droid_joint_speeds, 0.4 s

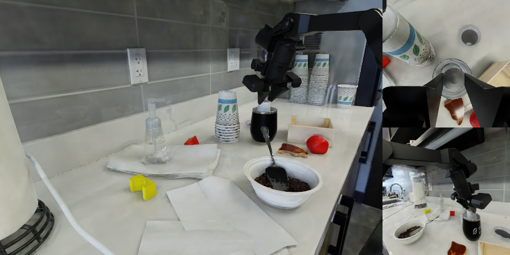R joints -12 123 127 -69 2 4, 493 -107 144, 40 -12 -91, -28 -96 0, 31. Camera 59 535 302, 76 -58 -31, -61 -79 -3

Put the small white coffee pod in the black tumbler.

[-0.01, 0.05, -0.18, 0.15, -0.03, 0.00, 0.68]
